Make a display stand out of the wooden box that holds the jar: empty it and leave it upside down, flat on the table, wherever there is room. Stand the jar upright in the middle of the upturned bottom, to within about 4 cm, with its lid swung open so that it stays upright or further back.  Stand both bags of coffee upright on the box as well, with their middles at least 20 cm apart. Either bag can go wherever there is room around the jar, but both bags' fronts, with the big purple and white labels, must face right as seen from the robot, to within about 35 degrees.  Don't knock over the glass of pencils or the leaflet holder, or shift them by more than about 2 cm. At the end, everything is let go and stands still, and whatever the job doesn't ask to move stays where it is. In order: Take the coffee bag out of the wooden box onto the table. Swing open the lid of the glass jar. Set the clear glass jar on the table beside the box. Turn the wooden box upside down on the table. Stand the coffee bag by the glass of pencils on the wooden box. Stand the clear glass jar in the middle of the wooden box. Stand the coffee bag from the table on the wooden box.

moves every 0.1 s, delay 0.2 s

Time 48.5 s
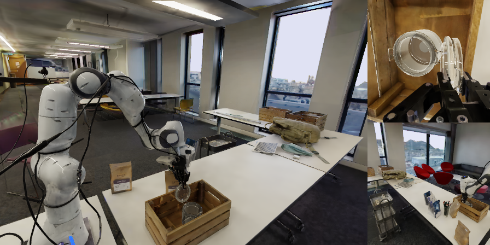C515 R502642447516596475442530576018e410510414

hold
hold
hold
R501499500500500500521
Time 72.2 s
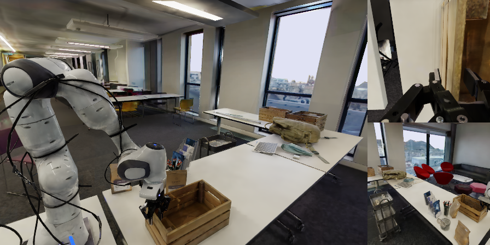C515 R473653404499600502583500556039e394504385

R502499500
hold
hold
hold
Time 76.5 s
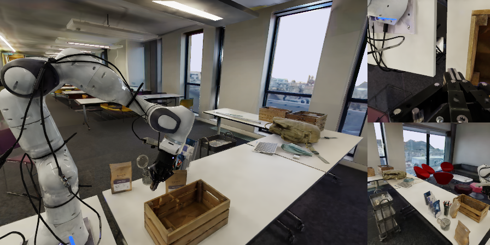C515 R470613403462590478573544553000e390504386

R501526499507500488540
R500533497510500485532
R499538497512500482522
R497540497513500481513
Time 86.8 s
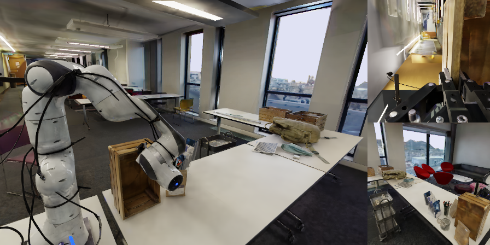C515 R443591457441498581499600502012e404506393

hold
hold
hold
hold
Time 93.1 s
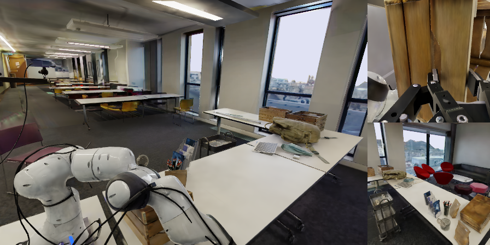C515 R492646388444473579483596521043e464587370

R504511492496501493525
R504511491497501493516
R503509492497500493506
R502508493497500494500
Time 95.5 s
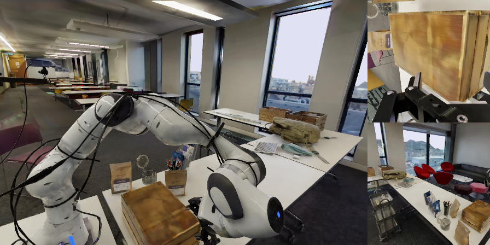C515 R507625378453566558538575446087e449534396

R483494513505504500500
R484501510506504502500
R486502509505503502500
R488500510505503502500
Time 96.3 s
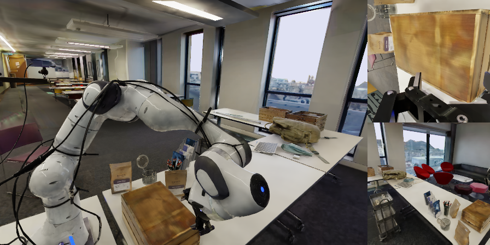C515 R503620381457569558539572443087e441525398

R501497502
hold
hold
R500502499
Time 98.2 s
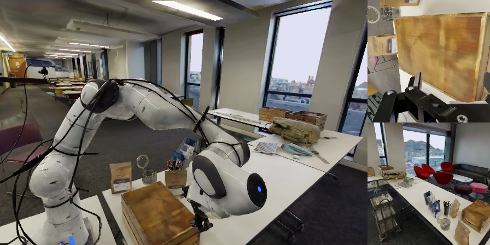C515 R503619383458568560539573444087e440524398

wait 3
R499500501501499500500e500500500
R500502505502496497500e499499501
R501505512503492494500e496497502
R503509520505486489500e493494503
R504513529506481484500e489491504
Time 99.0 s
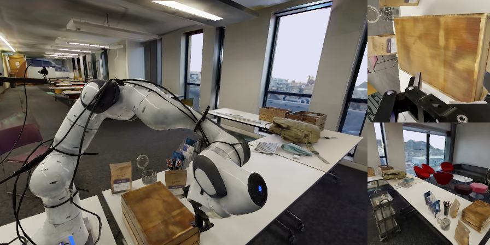C515 R504619383458569559541573445087e440524398

R505516536506476479500e483486505
R503516543507471475500e477482506
R499514549509467472500e471477505
R495512554510462470500e466474503
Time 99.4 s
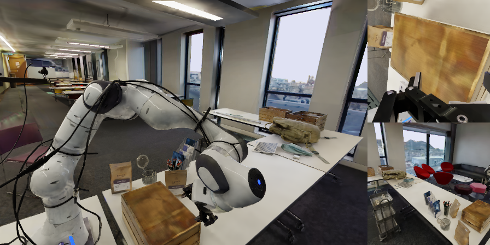C515 R507623392457571556560569459087e439524400

R492510559510459467500e462472502
R490507562511455466500e458471501
R487504566511452464500e456471500
R484501567511450464500e454472498
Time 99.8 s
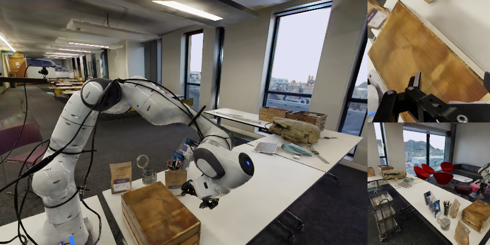C515 R509628409458577548586550494087e434521404

R482498567510448463500e453473497
R479495566510447463500e452474495
R477492565509446463500e452476493
R475489562508447464500e452478492
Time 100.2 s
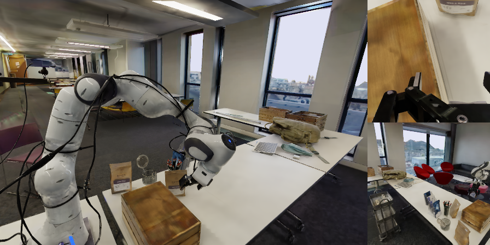C515 R508630431465586538589517543087e425515406

R474487558507448465500e453480490
R473485553506450467500e455482489
R473484547505454469500e457484488
R474483540503458471500e460486488
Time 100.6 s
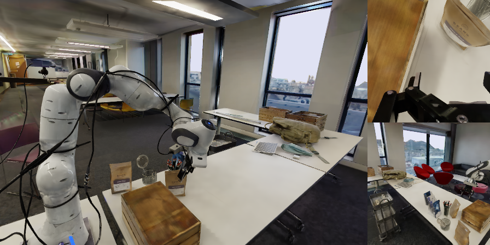C515 R503627453477592532555486582087e416511406

R476484533502463474500e463488487
R478485526502468477500e468490487
R482488518501474481500e473492488
R486491509501481485500e478494489
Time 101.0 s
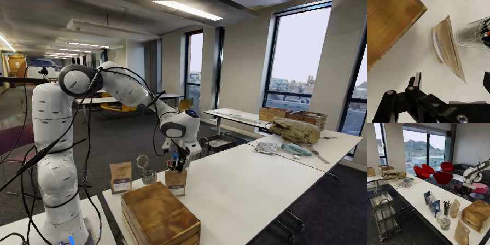C515 R497624468488595529513472595087e408508406

R491494501500488490500e483495491
R494496497500493493500
R496497494499496494500
R498497494499497494500
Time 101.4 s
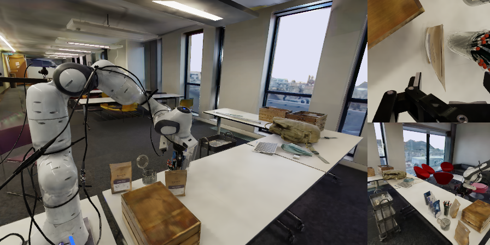C515 R493622473493595529494470595087e404506404

R497497494499497494500
R497497495499497495500
R496497495499497496500
R497497496500498497500
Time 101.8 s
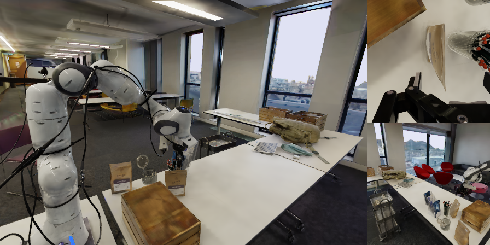C515 R493622472494596529492471595087e403506404

R499498498
hold
hold
R501502501
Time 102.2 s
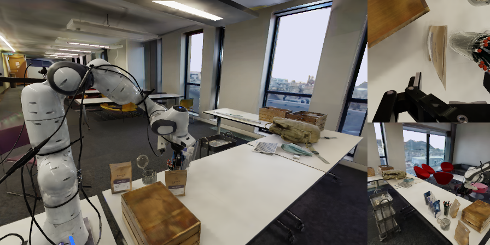C515 R492621471497596529489471595087e401506403

R501502501
R502502501
R502501501
R502501501
R502501501
R502501501
R502501501
R502501501
R502500501
R502500501
R502499501
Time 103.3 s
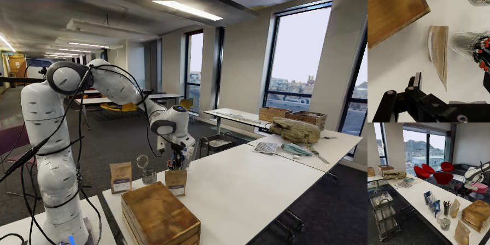C515 R492621471497596529489471595087e401506402

R501499501
hold
hold
hold
hold
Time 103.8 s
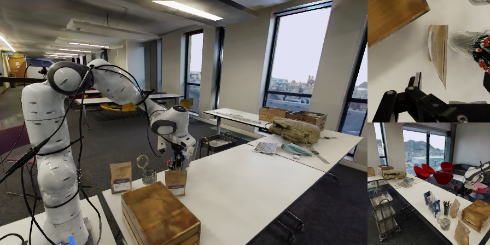C515 R493621471497596529489471595087e401506403

R499512504500500501460
R498524507500500501460
R499523508500500500460
R498527510500500500465
R497526511501500500475
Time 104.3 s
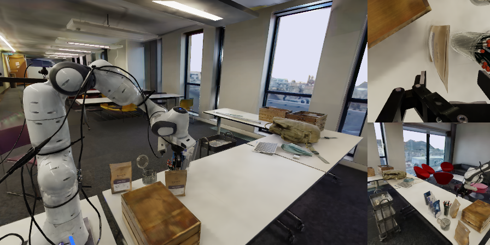C515 R493624471497596528489472595069e402506404

R497524512501500500485
R496521511501500500495
R497515508
R497512508
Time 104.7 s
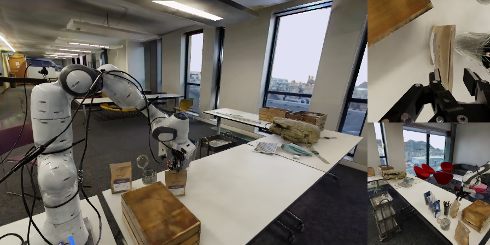C515 R493631473496596527489472596039e406508407

R497509507
R497509507
R497509508
R497510508
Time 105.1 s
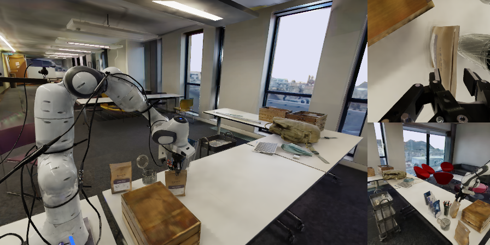C515 R493635474496596527489473596039e409509409

R497510508
R498507506
R498504505
R498501505
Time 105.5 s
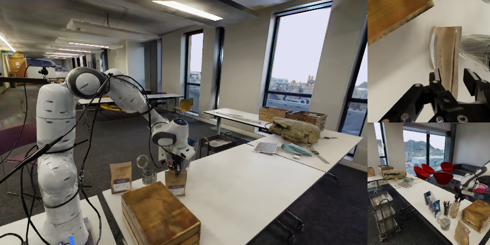C515 R492638475496596527489473596039e410509411

R498500505
R498499505
R498499504
R498500502
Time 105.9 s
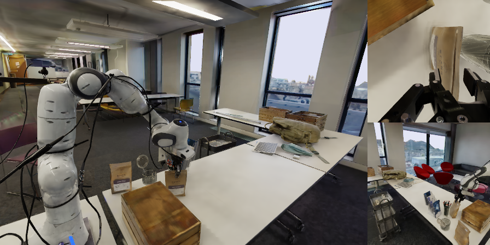C515 R492639476496596527489472595039e411510411

hold
hold
hold
hold
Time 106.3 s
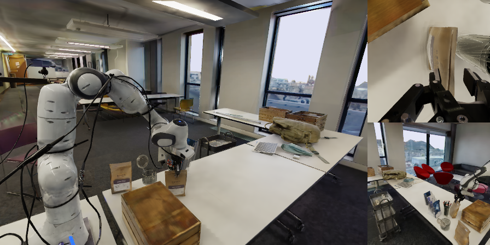C515 R492639477496596528489471595039e410510411

hold
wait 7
R500499500500500500461
R500499500500500500461
R500499500500500500463
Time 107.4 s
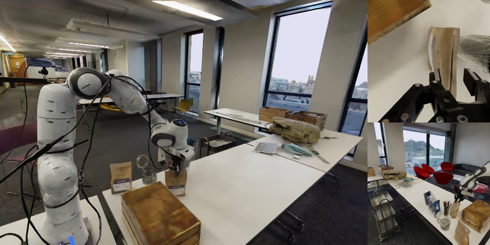C515 R492639477496596528489472595038e410510411

R500499500500500500473
R500499500500500500483
R500499500500500500493
R500499501500500500494
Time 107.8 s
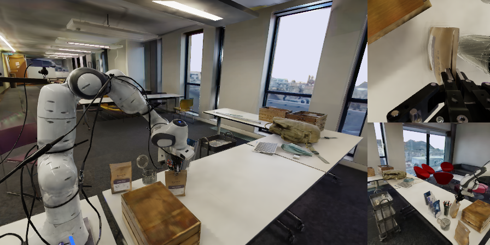C515 R492639477496596528489472595006e410510411

R500499501500500500495
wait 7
R500489499
R501479498
R501461495
R499447492
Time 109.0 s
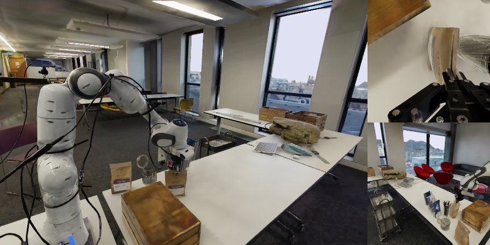C515 R492639477497596528489471595004e410509411

R498432490
R497423488
R497419487
R497419485
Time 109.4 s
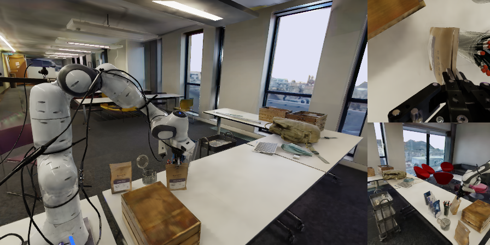C515 R493625476498596529488471595004e404507406

R498427473499500502496
R499434462498498502496
R501456451498496502496
R501474446498494501496
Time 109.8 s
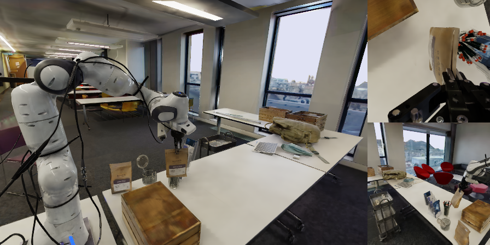C515 R492602472497595530487469594004e394504397

R501488445498492501496
R499497460497493501496
R498500460497493501496
R496501459497492501496
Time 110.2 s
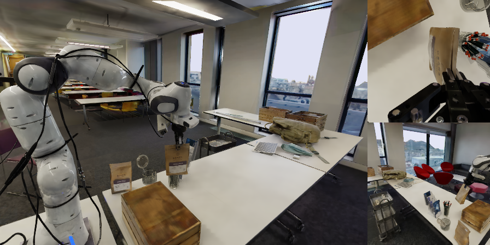C515 R494592458496595531483469594004e389504391

R496500452498491501496
R496499460498493501496
R496497458498493501496
R495497456498492501496
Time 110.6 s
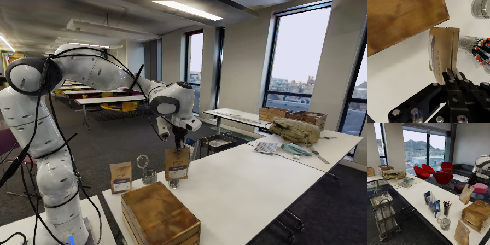C515 R494593447493595529477470593004e388504389

R496497451498491501496
R496498460499493501496
R496498459499493501496
R495498457498492501496
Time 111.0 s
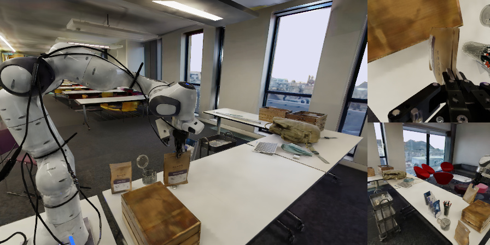C515 R494593435491595529471470591004e386504387

R496498451498491501496
R496497461498493501496
R497496459498493501496
R497495457498492501496
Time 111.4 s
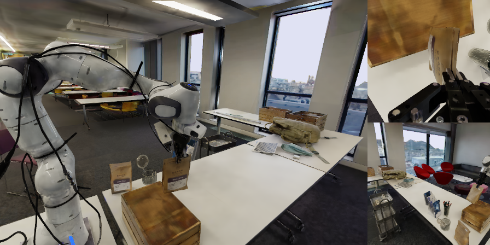C515 R494593424490595528464470589004e386504385

R498495451498491501496
R499494461498493501496
R500493459498493501496
R500493457498492501496
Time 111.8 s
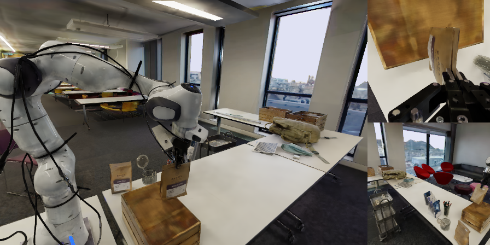C515 R494593412488595527458470586004e385504384

R500493451498491501496
R500494460498493501496
R501499459498493502496
R502504460497492502496
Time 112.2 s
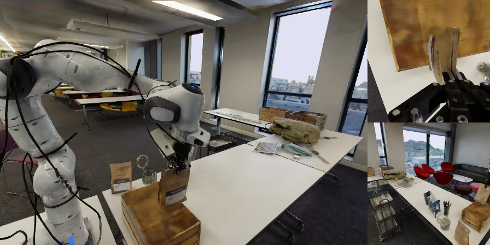C515 R494593401487595527452470583004e385504383

R502508459497492502496
R503507464497494502496
R503511474497496503496
R503513483497497503496
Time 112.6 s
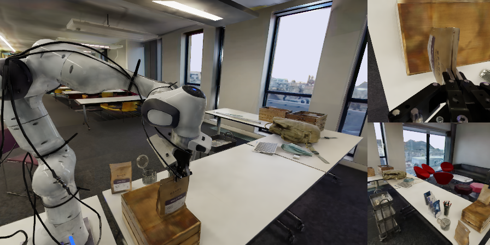C515 R493595391486595526447470580004e386504382

R503514489497498502496
R504514491497498502496
R504513492
R505512492
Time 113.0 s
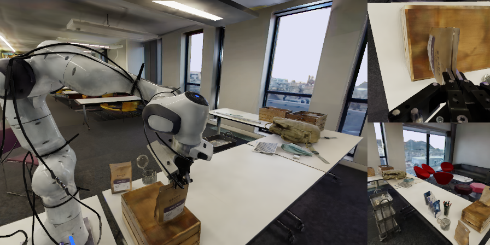C515 R493598387484595526446470578004e388504383

R504511493
R504511494
R504511494
R504509494
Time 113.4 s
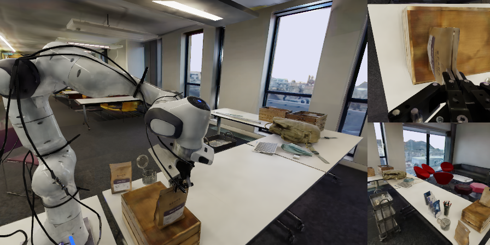C515 R493602387482595524446470578004e390504384

R503506495
R503503495
R504502496
R504501496
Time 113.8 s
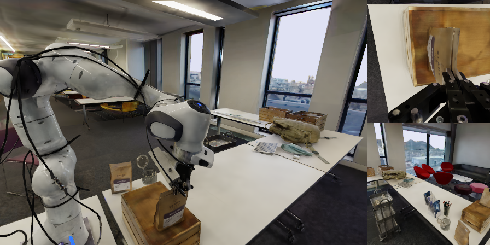C515 R493604386482595524445470578004e391504384

R504501496
R503501496
R502501496
R502500498
hold
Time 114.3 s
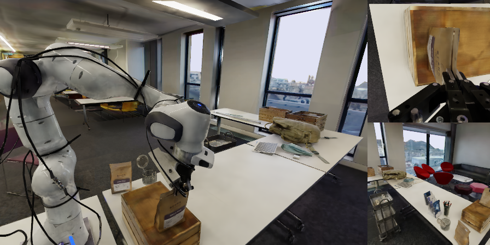C515 R494604386483596524445471578004e391504384

hold
hold
hold
hold
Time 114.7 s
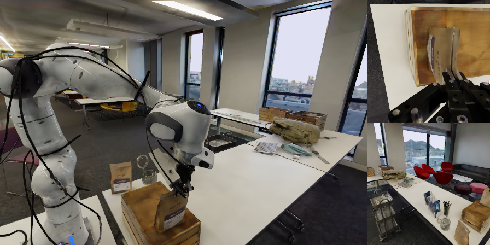C515 R494604385483596524445471578004e392504384

hold
hold
hold
hold
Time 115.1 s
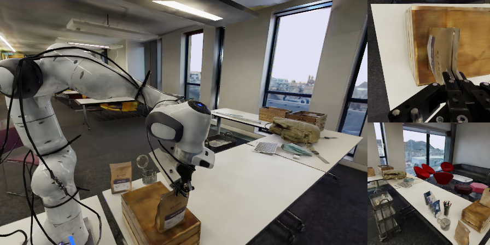C515 R494604385483596523445471578004e392504384

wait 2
R499500500500500500540
R499500500500500500540
R499499500500500500540
R498500500500500500540
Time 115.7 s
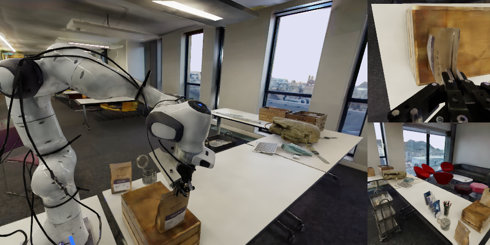C515 R495604385483596523445471579010e392504384

R500488498500500500540
R502476495500500500540
R500462504500504501540
R497452515499508501535
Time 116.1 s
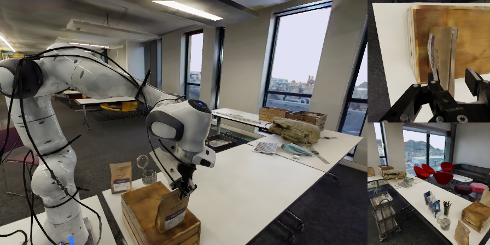C515 R495603385484596523445472579048e392504384

R490466530498511501525
R485483540497513501516
R480499544496514502506
R481507534497511502500
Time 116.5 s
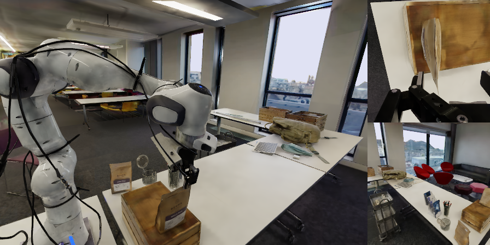C515 R496592390486596524450472582084e389504384

R482512534497511501500
R483514536497512499500
R482515542497514499500
R484512535497511498500
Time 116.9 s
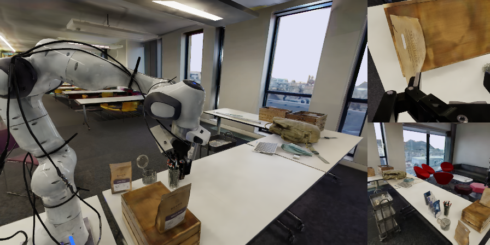C515 R492592401485596523460473588087e384504384

R483511537498512498500
R483511539498513498500
R482512543498514499500
R484511536498511499500
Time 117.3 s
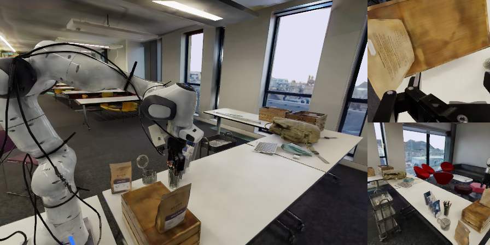C515 R489594412488597521469477592087e381504384

R484512537498511499500
R484512538498513499500
R482513543498514499500
R484511535498512499500
